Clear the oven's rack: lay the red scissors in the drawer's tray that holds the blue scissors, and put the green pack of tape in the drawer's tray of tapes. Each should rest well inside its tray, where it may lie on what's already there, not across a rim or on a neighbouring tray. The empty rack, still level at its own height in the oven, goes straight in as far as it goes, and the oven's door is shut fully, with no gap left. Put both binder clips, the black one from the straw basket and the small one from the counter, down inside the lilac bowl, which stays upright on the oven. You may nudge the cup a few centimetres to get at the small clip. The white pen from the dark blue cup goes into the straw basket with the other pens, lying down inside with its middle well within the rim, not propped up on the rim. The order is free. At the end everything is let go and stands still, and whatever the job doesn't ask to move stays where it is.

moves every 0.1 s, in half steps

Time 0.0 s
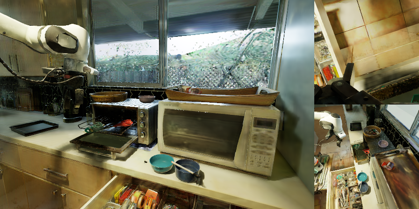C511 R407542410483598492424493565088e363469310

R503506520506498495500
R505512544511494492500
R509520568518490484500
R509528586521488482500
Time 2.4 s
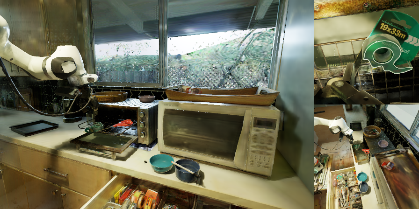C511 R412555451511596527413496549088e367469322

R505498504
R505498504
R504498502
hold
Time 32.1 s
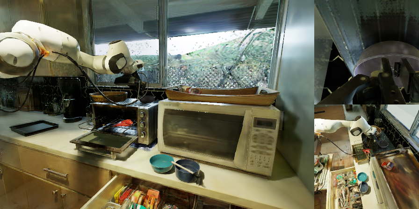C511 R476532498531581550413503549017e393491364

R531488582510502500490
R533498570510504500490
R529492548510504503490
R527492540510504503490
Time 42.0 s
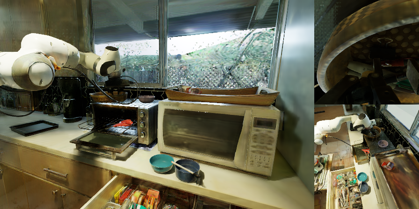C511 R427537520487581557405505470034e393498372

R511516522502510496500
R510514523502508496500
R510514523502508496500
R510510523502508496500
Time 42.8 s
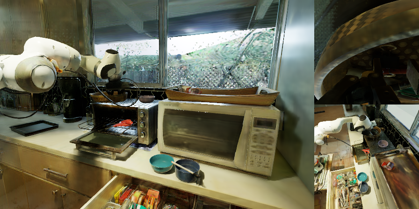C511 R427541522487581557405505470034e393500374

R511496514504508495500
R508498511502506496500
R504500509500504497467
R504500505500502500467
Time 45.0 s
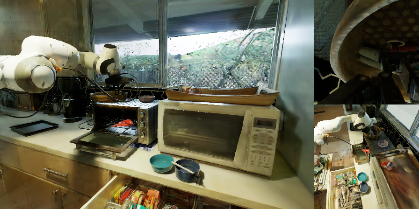C511 R429530523492580560403509475017e393500374

R555414434498512504490
R570442430498516507490
R555474444496512505490
R552490443496512508490
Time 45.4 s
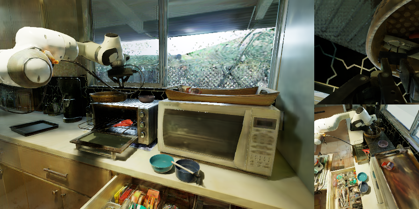C511 R440519517497579562402510484017e394496369

R552494443497514510490
R560492437500518510490
R548490447502514509490
R553492450502516509490
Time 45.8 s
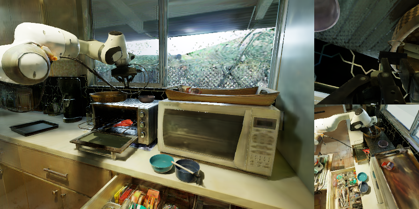C511 R450518511501578562401508492017e396494366

R558496454503516510490
R572500456504520509490
R555502464503514508490
R560506470503516508490
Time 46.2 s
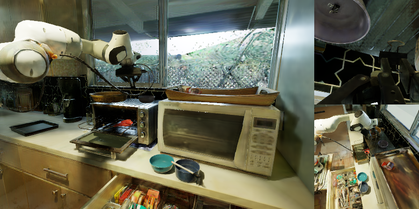C511 R461518506506578563400506502017e398493364

R564510475504516509490
R576512481506518511490
R562514486506514508490
R566524498506514508490
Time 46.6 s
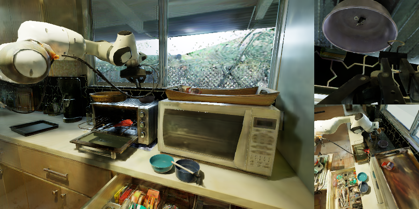C511 R471520503510577563401504511017e400494364

R569530508508516507490
R560528513508512507490
R547534522508508507490
R532536529505504506490
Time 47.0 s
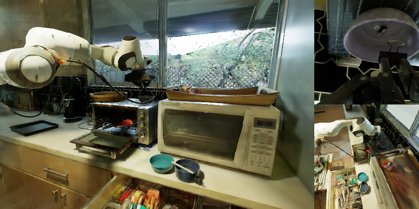C511 R479526503513577563402503517017e403498366

R520536533505502506490
R514534535505500504490
R509522528505500504490
R505518526505500504490
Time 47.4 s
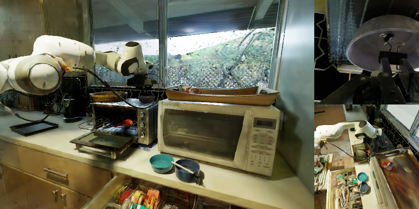C511 R481532506513577563402502518017e405502369

R502514523
R502508519
R502508516
R502510516
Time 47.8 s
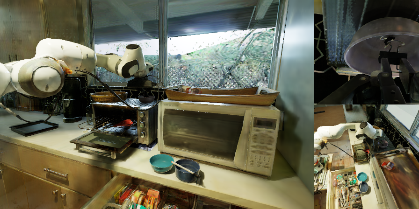C511 R481534508513577563402501518017e405504370

R502508513
R502510513
R502512516
R501508514
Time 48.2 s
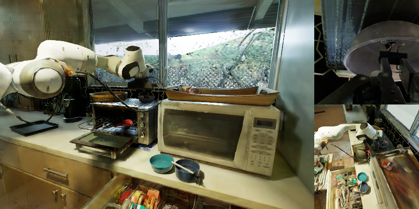C511 R482536508513577563402501519017e406505370

R502504513
R501500512
R502496509
R502496509
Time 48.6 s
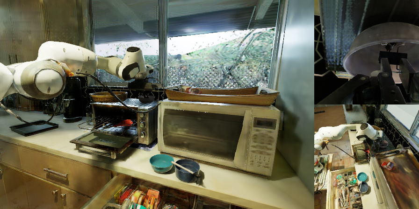C511 R482537509513577563402501519017e406505371

R500496507504498502515
R500498507504498502515
R499500506501498502515
R500500503501498502508
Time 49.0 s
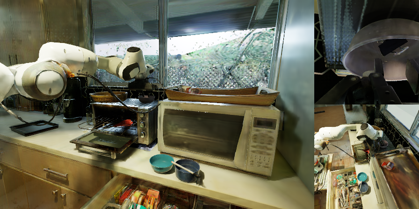C511 R482536510512576564402500519032e406506371

hold
hold
hold
hold
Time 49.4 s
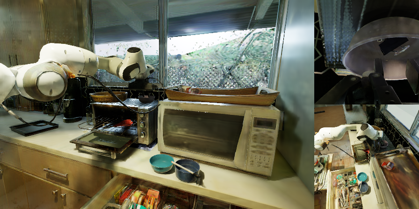C511 R482536510512575565402500519032e406507372

hold
R498502497
R498502497
R498502497
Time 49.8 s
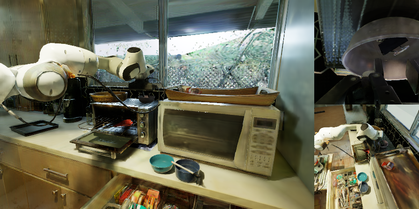C511 R482536510512575564402500518032e406507371

hold
hold
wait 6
R498478487
R495458474
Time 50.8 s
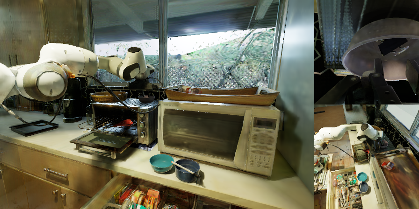C511 R482536510512576564402500518032e406506371

R498436437498508501500
R498418404496516505500
R501438382494526512500
R504464369490536517500
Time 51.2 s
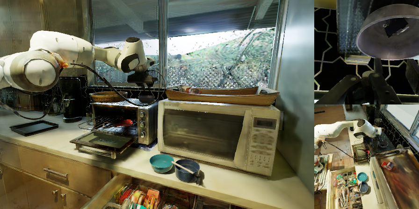C511 R484524501515575564403499524032e404498365

R506490378489538518500
R508508381489540518500
R510514383489542518500
R510514393489540516500
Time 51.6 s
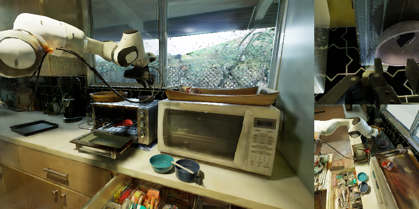C511 R487522487518579559409491539032e400489357

R512510389488542514500
R511508384488544514500
R509506396490542513500
R510504393490542513500
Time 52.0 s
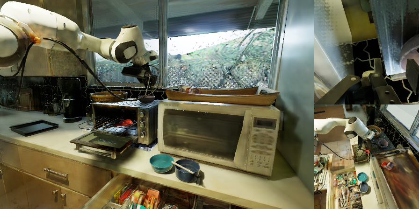C511 R490522475522582553418487555032e397484351

R510504390491544514500
R507504400490540513500
R509504396490542513500
R512502393491544514500
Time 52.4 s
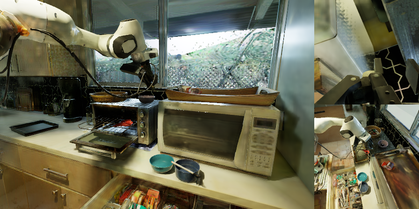C511 R493521462525586545430483569032e394480347

R510504403491542512500
R512502399491542512495
R512502396492544513495
R509502406491540512500
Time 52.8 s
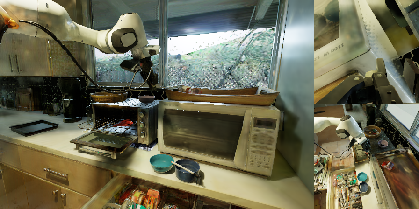C511 R496520450526589538445482581027e392478343

R513506400492542513500
R518510397491546514500
R516512411491540512500
R522522409491544512500
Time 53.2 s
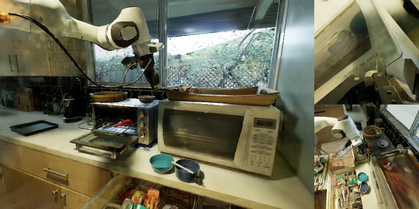C511 R499521438525592530462481590027e392477340

R525530406492548513500
R520530423493540510500
R522540423491542512500
R525550424491546512500
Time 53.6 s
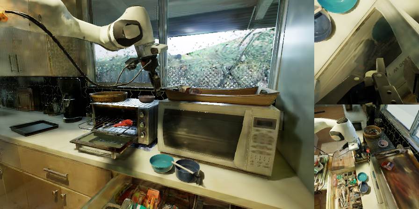C511 R502525428523595522480482596027e392477339

R523546438493540510500
R530560443493540510500
R533572448491544512500
R532568456490540510500
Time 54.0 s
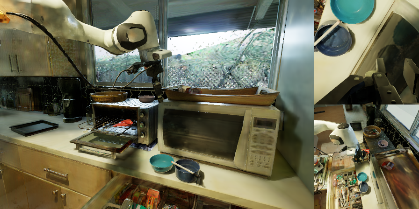C511 R505532421520597516498484599027e394477339

R537576460490542510500
R540580460490544510500
R538572464490540510500
R542576463490542510500
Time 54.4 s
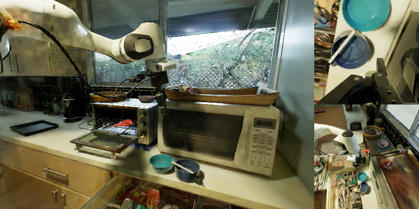C511 R508544416515598509516488598027e398480342

R544578465490544510500
R543568470492542509500
R543572470491542512500
R544574472491544512500
